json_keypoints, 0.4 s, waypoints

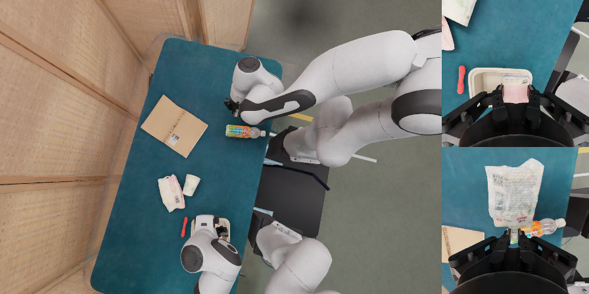R 349 -277 135, -2 17 -98, -100 5 3, 14. L 283 253 128, -18 -3 -98, -92 -36 17, 44. Camera 338 14 1021, 4 -13 -99, -95 -31 0
{"right": {"points": [350.6, -297.5, 253.2, 365.6, -277.6, 134.6, 331.4, -275.9, 135.5]}, "left": {"points": [303.9, 256.2, 246.3, 253.4, 241.6, 133.8, 312.0, 264.4, 122.6]}}

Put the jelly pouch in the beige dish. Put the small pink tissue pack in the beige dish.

{"right": {"points": [350.6, -297.2, 253.2, 358.5, -277.0, 134.8, 338.6, -276.0, 135.3]}, "left": {"points": [301.8, 278.2, 230.8, 266.3, 271.1, 115.8, 288.5, 278.1, 110.9]}}
